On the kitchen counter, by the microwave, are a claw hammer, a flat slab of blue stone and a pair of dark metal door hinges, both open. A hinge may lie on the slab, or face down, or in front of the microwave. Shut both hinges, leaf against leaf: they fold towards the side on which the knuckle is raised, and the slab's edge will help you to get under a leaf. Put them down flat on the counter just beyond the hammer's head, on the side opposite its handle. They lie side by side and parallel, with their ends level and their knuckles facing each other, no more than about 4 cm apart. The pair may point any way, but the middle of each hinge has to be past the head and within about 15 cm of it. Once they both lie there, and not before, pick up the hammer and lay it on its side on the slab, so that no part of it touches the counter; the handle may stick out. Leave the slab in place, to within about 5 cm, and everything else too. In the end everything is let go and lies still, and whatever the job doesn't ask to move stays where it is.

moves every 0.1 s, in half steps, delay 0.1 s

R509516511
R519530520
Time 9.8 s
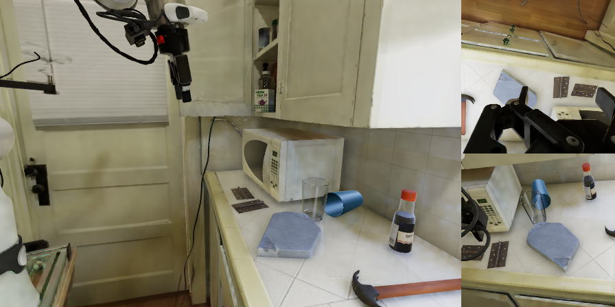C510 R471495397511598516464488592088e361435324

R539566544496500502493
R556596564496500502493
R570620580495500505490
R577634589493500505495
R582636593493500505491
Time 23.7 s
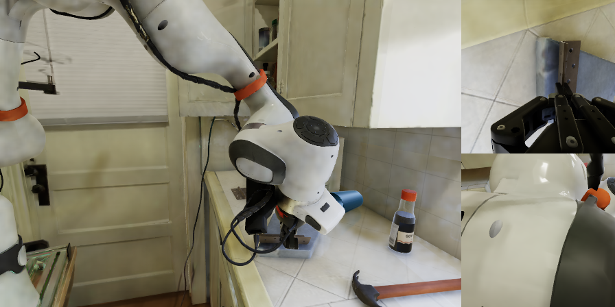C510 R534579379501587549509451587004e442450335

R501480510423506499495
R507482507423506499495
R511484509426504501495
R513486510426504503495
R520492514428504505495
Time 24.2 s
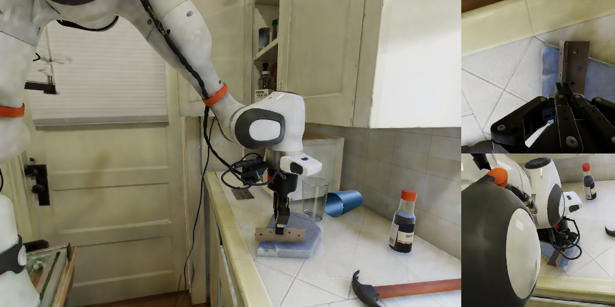C510 R532577382498600498509502600004e438448352

R526500515436504504495
R528508515444502503495
R528514519468502502514
R529516525490500501510
R526516529508500499524
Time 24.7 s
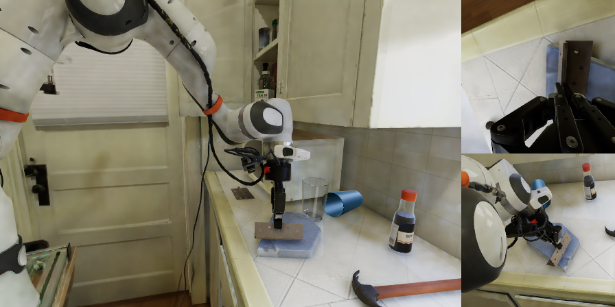C510 R532576386496593462510538592010e440454365

R520514532516500500515
R513516543524500499528
R511522555534500500520
R507516539546498498523
R500510520554498500514
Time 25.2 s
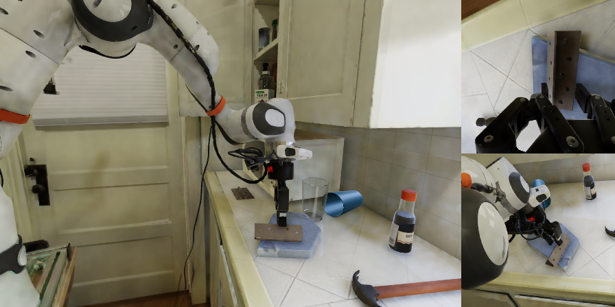C510 R536577392499596471512529595045e442455364

R493500495558498499519
R485486480558498497511
R482482486542496497505
R477484497528496497500
R477488511518496498500
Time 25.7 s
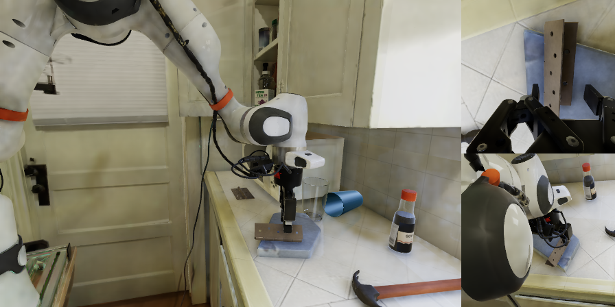C510 R538577388499600495513505599063e442452356

R478494521514496498500
R484496518512496499500
R490498513510498499500
R493496507508498499500
R496496500
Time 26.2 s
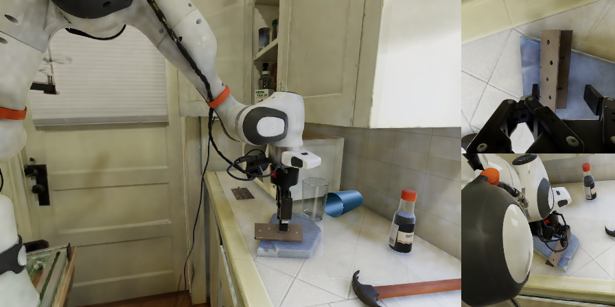C510 R536577390500600500511500599063e440450355

hold
hold
hold
hold
hold
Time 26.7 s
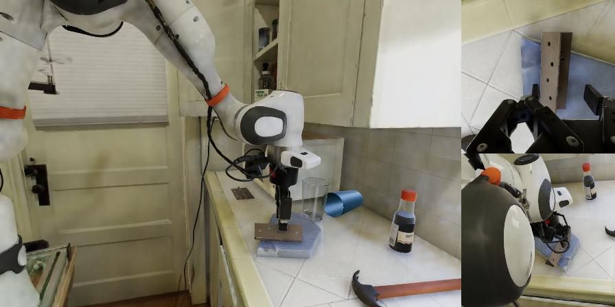C510 R535576390500600502511498599063e439449354

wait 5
R501506512
R501512524
R502514532
R505518538
R509520537
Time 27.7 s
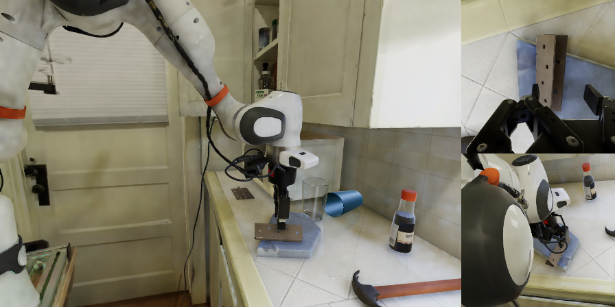C510 R534576392500600502510498599063e439449354

R514524537
R516526534
R518530532
R517534526
R517536522
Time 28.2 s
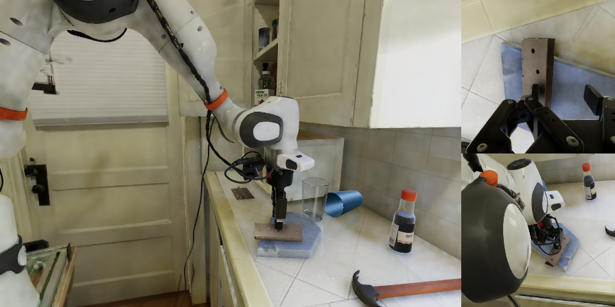C510 R534580398500600503510497599063e441451356

R516528516
R515518510
R515512508
R515506508
R513486490
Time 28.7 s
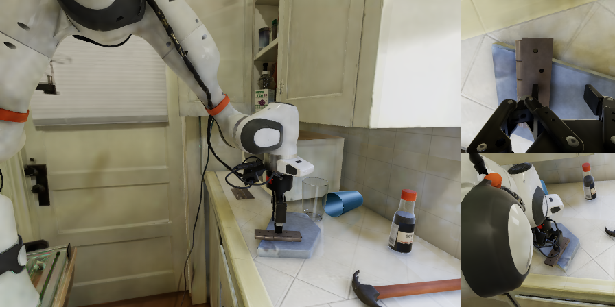C510 R534583399500600503510497599063e442453357

R509468471
R503468443
R496470418
R487478429
R482484450
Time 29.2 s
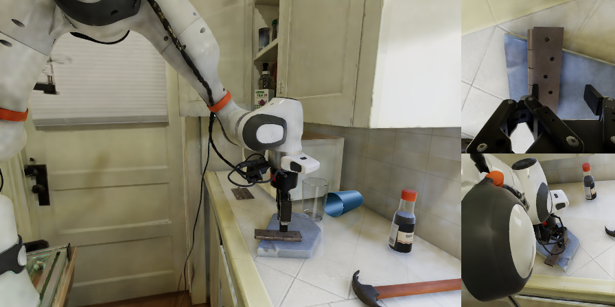C510 R537580393502600503512497599063e442452355

R479490474
R480492488
R483492492
R485492492
R487492493
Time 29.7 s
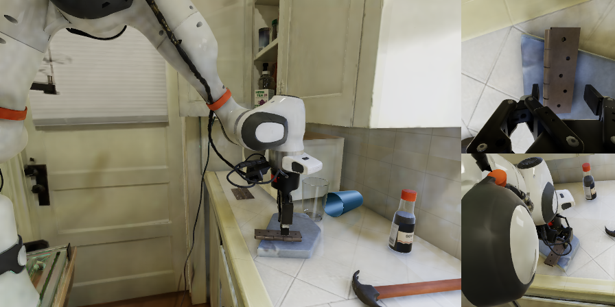C510 R536579389501600502512497599063e441450354

R489494493
R493496495
R498498496
hold
hold
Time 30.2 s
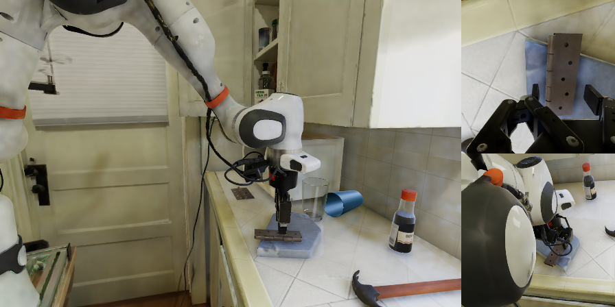C510 R534578388500600502511498599063e439449353

hold
R502502504
R502502504
R502502504
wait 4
R489514505
R475526511
R475540511
R483550508
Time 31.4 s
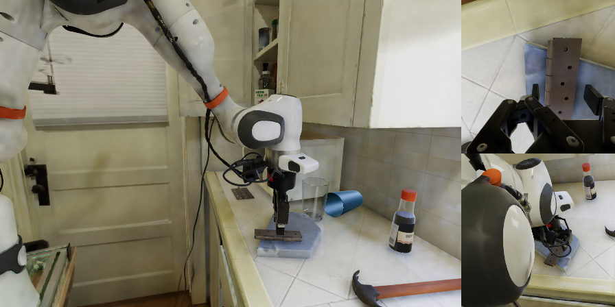C510 R532579389499600502510499599063e439449354

R495540505
R502528502502504496500
R506514501502504496500
R506506503502504496500
R507504505502504496500
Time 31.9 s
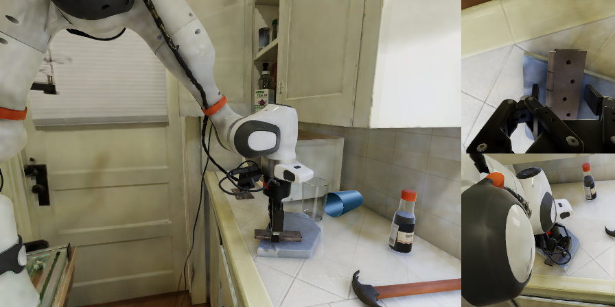C510 R530584389498600501510499600063e440450355

R507504505502504496500
R504504503502504496467
R502506502500502498467
R500504502500502498470
R500502502500500500480
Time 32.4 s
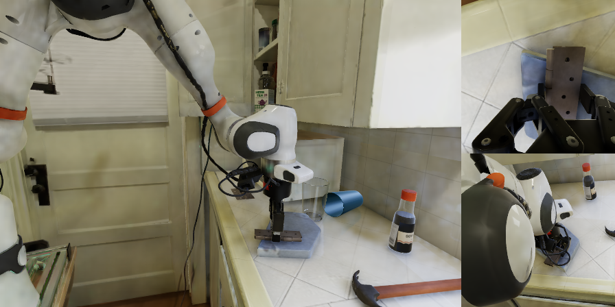C510 R531584390500600502511498599047e440450355

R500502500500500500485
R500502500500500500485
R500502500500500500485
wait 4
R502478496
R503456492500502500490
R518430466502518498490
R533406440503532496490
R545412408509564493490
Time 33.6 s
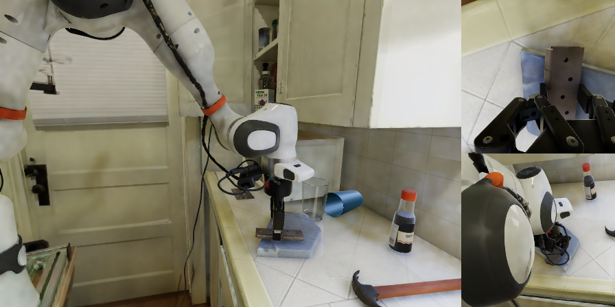C510 R533582389502600502516497599045e440450354

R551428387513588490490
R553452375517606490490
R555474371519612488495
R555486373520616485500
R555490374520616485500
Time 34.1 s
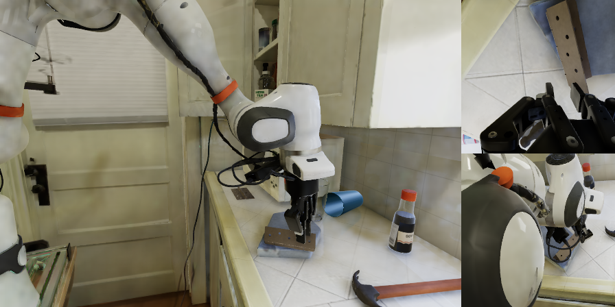C510 R546573364515599507573485566030e437447349

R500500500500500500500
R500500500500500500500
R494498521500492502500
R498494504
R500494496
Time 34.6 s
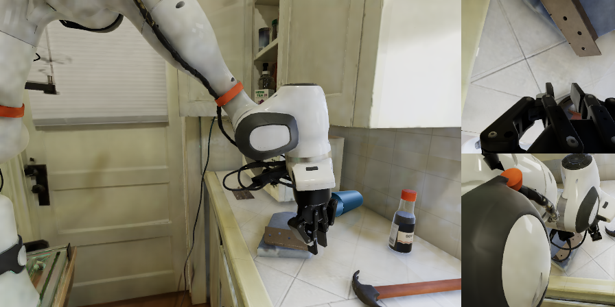C510 R549574359518598507582481553030e438447348

R500494496
R493482509495484507500
R486472520489470511500
R473466544480446520505
R463462563475430527505
R457470578469418530507
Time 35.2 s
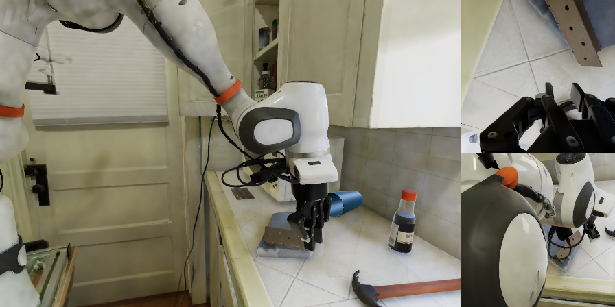C510 R545572364510599502572491569035e438447350

R455478582468414532500
R462488569471424528500
R472496554475434525500
R489498525482456516500
R502498502489474511500
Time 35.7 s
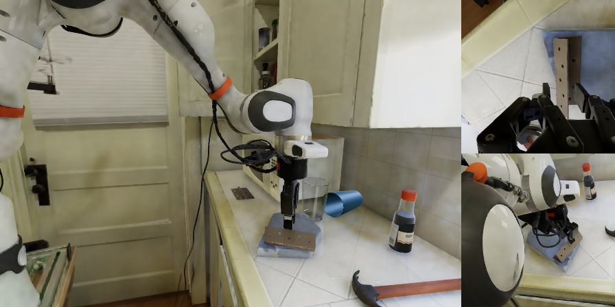C510 R537570379498599490538511592038e437448355

R509494489493486507500
R508492485495490505500
R508490485495492505500
R506490485495494505500
R507492489496496502500
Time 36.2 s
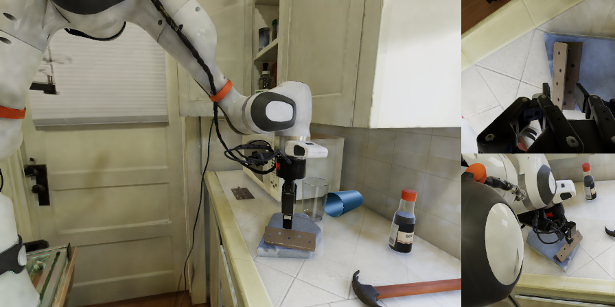C510 R537570379495599486530514594038e439449356

R505496493
hold
hold
hold
hold
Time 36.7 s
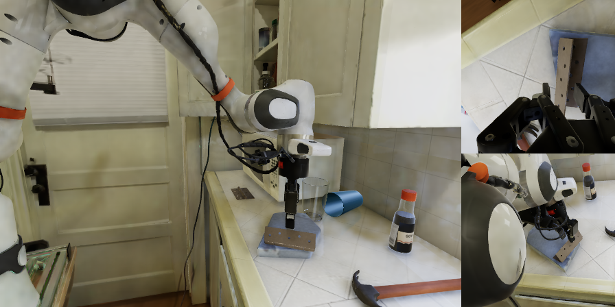C510 R538570378495599485529516594038e439450356

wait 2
R498516500
R498534498
R496552497
R498562496
R500548498
R502530498
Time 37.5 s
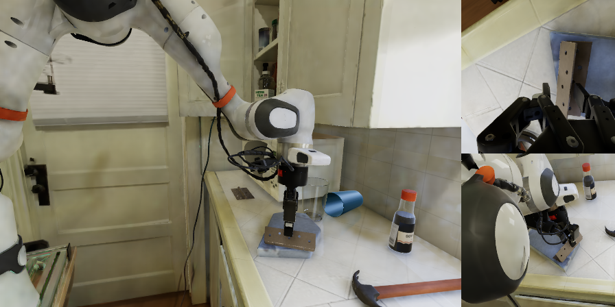C510 R537576378493599485528517594038e441452357

R502512500
hold
R502500500502502496461
R502500500502502496461
R500500498502502498465
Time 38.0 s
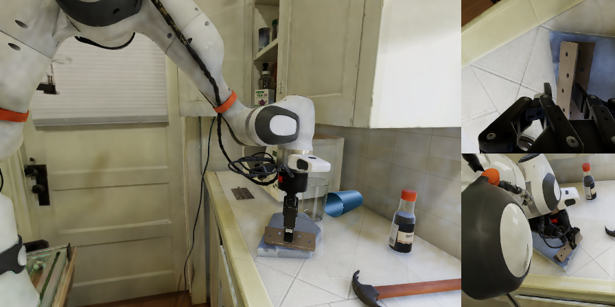C510 R537579378494599485528516595025e443453357

R498500498502502498475
R496500498500502500484
R494500499500502500494
R494500501500502500495
R494500501500502500495
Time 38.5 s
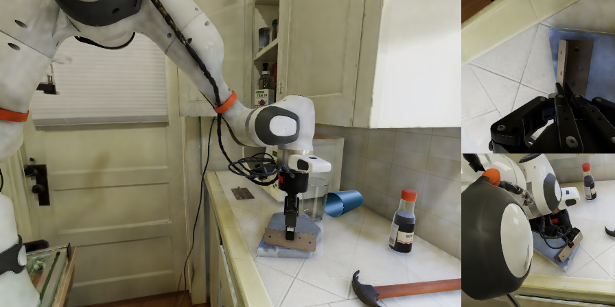C510 R538579378495599485529516594004e443453357

R494500501500500500495
R494500501
R496500500
hold
hold
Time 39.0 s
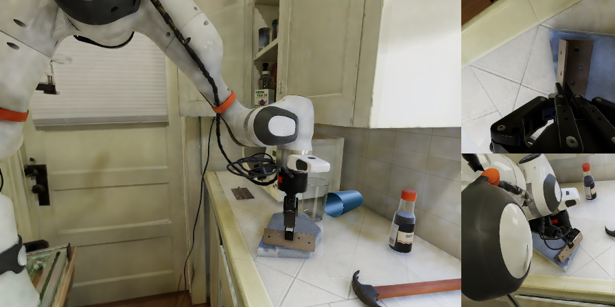C510 R537579378495599485529516594004e442453357

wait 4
R500478500
R500456500
R503450473496484500495
R506446447494468501495
R508464418490452501495
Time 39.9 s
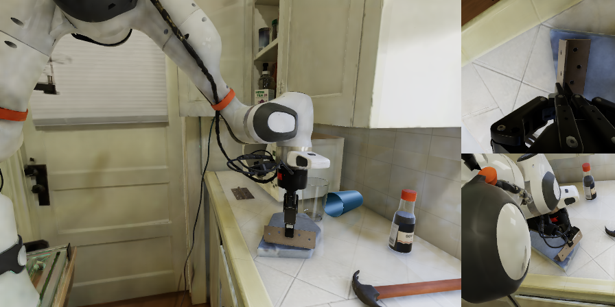C510 R538576377496599485526516595004e441452356

R512482398488444501495
R514496398488444501495
R515504408490448499495
R513500440494464499495
R510492469496478498495
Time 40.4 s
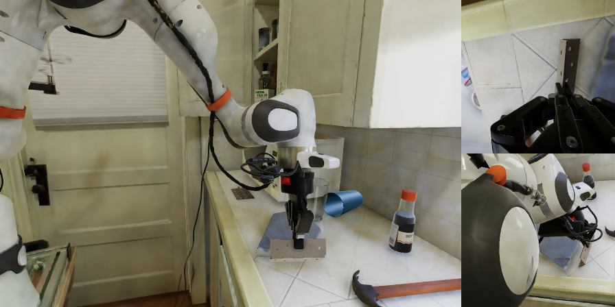C510 R539576361501597477495523597004e439449352

R510486487498488498495
R511482493500492498495
R511482495500494498495
R511482495
R509484495
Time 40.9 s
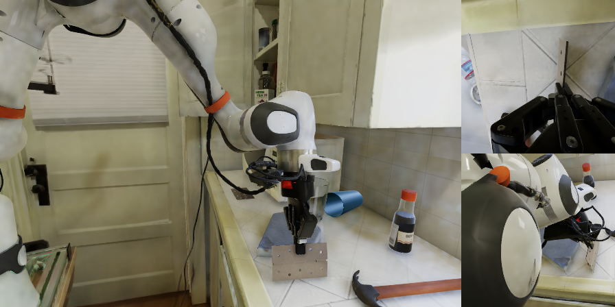C510 R539575359502597476488524596004e439448351

R507490493
R505496495
R504500498
hold
hold
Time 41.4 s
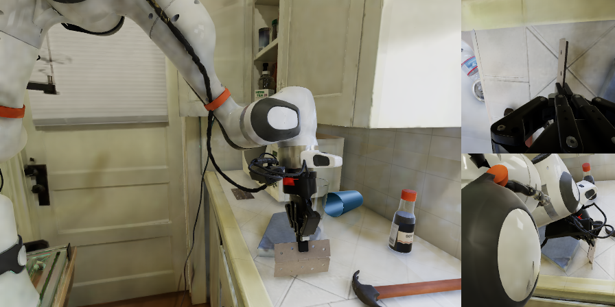C510 R540574358503597476488524596004e438448351

hold
hold
hold
hold
hold
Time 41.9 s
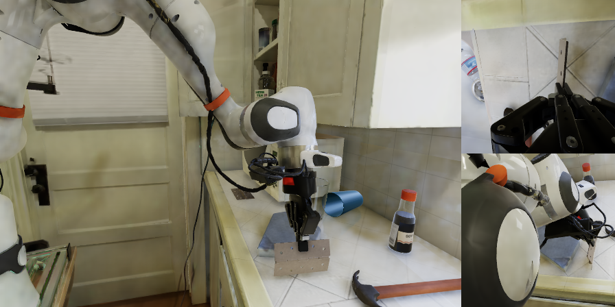C510 R540574358503597476488524596004e439448351

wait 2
R503512488
R505522473498502498495
R507528459494502499495
R510530450492500497495
R508534451488500497495
R508534453483500496495
R506540463481500496495
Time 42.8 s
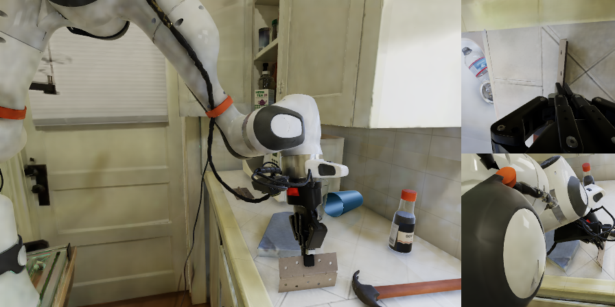C510 R541577350503596471488529595004e441450351

R505550473481502496495
R502552486483502496495
R503548494488502497495
R506532497492502497495
R510516497496502497495
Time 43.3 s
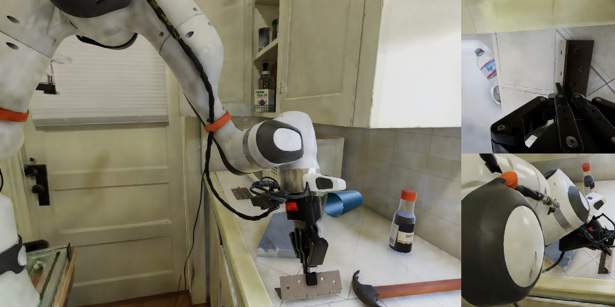C510 R540585345504592461487539591004e444453354

R510506497
R510502497
R508502499
R506502499
R504504500
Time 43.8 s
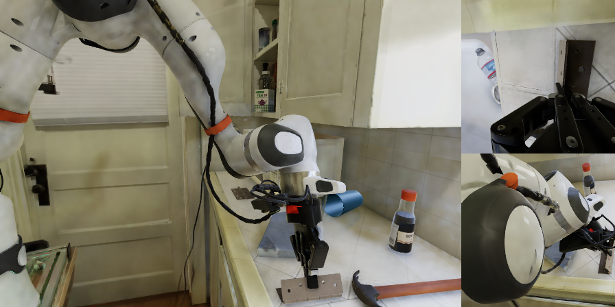C510 R541585345505592460488540591004e444454354

R504504500
R502504500
hold
hold
R499494508516500502514
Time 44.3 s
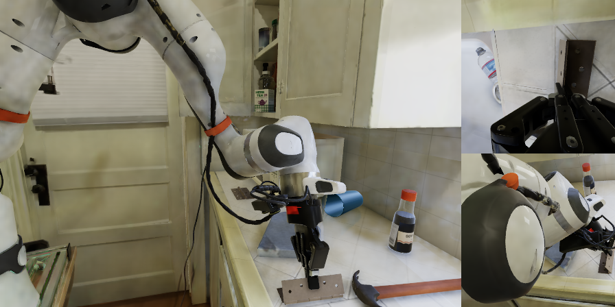C510 R542586345505591460489541591004e445454354

R498488516533500504508
R493486527555500507517
R488482532572498512508
R484486532566498510509
R481492530555496507500
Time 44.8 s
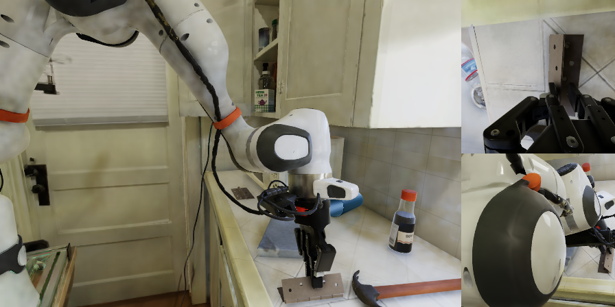C510 R543586348502598483490518598023e445453348

R478504537535496504500
R475514547523496503500
R475522545514496502500
R479528541510498503500
R479526529510498503500
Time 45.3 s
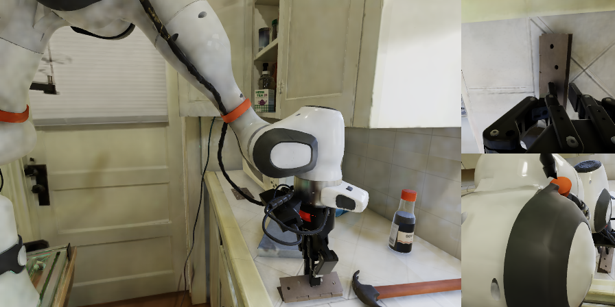C510 R543586351501600498488502599024e446453342

R484518520508500501500
R486508516508500501500
R486502516508500501500
R485482510508500501500
R486462504508500501500
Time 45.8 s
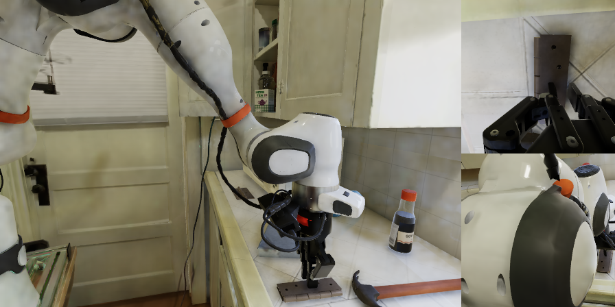C510 R542589353501600499488501599024e446454342

R487450490506498501520
R487440477504498503520
R481452480505498505517
R478466488505498505507
R478480499505498505500
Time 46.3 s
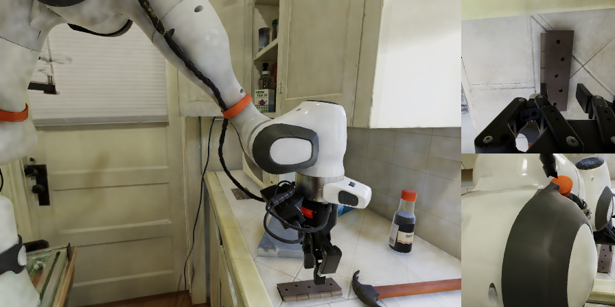C510 R544583350502600500489500599044e444452341

R476488503505498505500
R474490505505498505500
R474490505505498505500
R478488505504498503500
R484490502
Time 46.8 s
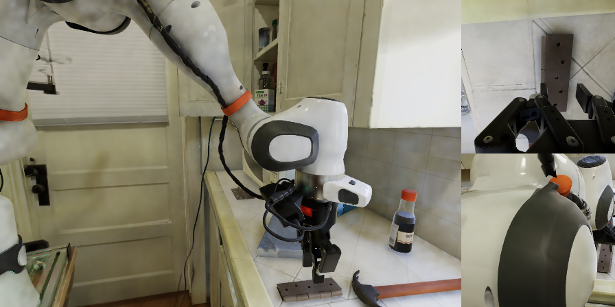C510 R542582350501600501488499599044e443451341

R492492501
R496496498
hold
hold
R502504502
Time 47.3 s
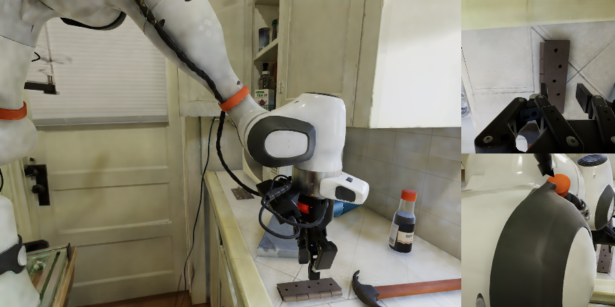C510 R540580350500600502488498599044e442449341

R504504502
R504502502
R504502500
R504502500
R504502500
R504502500
R502488516
R498474531500502500500
R488472582500524500500
R475472628498544502500
R464480668498556502500
R456486685498560502500
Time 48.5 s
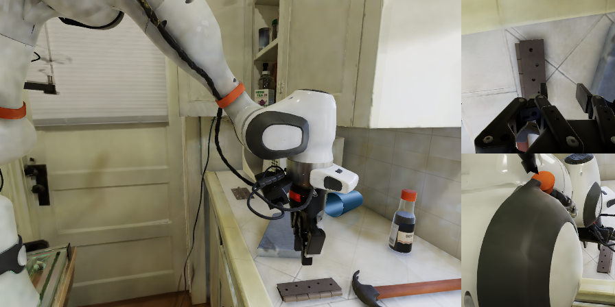C510 R539578362501600503499497600044e440449344

R453492681498562502500
R454494671496564502500
R459494664496564502500
R467494663496564502500
R472496667496564502500
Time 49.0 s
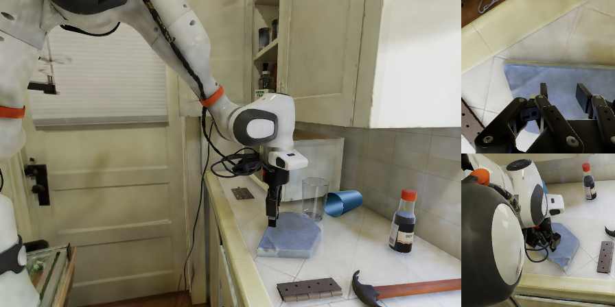C510 R529576402500600504540496592044e437449358

R476502670496566502500
R478508672496566502500
R481512674494564503500
R483512675494564503500
R483512677494564503500
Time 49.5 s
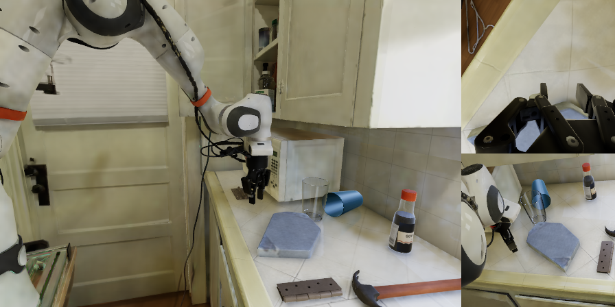C510 R521575432500600504569497572044e436453370

R485512679494564503500
R485514681494564501500
R487514681494566501500
R487516681496566500500
R494524648496552498500
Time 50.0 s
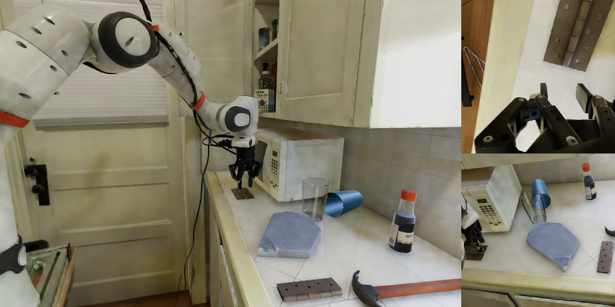C510 R513575469499600504594500535044e436465386

R502532615496538498500
R510530567494522497500
R516524534494514497500
R516514516496508497500
R513508508496506498500
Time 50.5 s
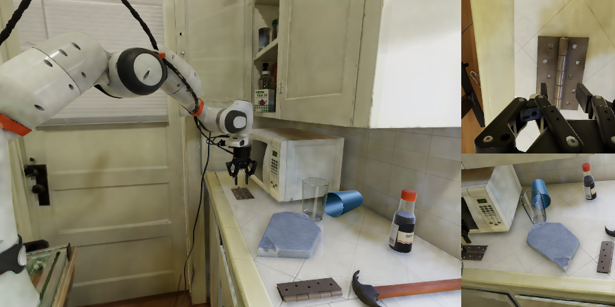C510 R512578483499600504598500522044e436477394

R507504505496504498500
R505504505496504498500
R503506506
R498508504
R498506502
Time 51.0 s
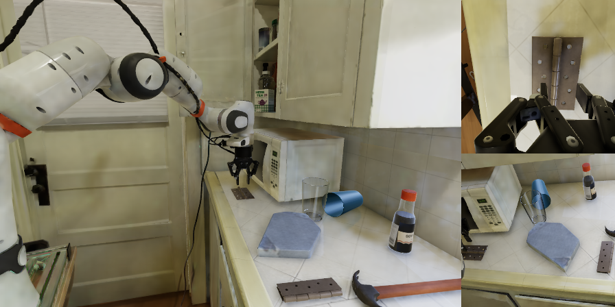C510 R514578483500600502598500520044e436479396

hold
hold
R502496496
hold
hold
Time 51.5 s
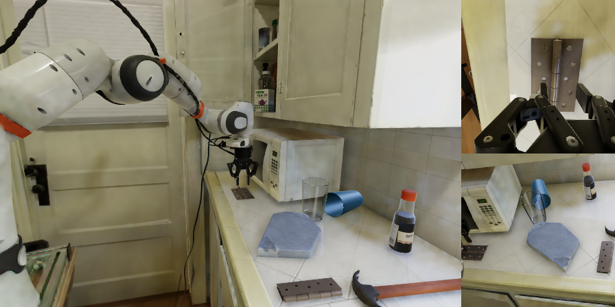C510 R514579484500600502598499520044e436480396

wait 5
R496514498500500500494
R494528499500500500494
R492542501500500500492
R492552503
R495552507
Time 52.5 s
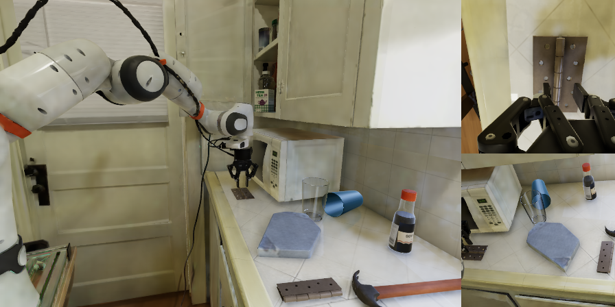C510 R513581483499600501598501520035e436481397

R497548510
R499534512
R499522512
R501514512
R501510512
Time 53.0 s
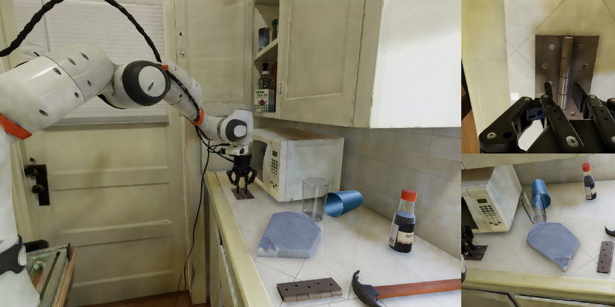C510 R512587482499600500598501520033e437483397

R501510512
R501510512
R499510510504498498466
R499508506502498500466
R498504502502500500470
